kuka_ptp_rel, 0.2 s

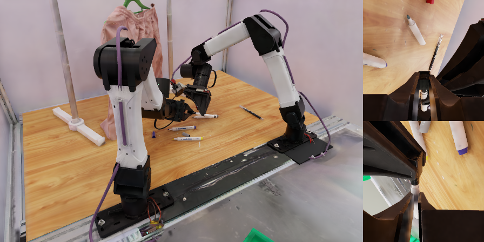R joints 27 120 88 -69 -45 -15, 236 -59 79, -44 58 -68, 42 -54 -73, 8. L joints -41 96 33 35 12 -84, 269 -19 76, 51 -72 -46, 29 -36 89, 12. Camera -422 409 532, 74 -43 -52, -50 -86 0

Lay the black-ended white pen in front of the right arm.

R: PTP_REL {A1 -0.06, A2 -0.09, A3 0.41, A4 1.55, A5 -0.34, A6 0.16}
R: GRIP(0.0)
L: PTP_REL {A1 -0.24, A2 0.12, A3 -0.01, A4 -0.13, A5 0.95, A6 0.00}
L: GRIP(0.0)
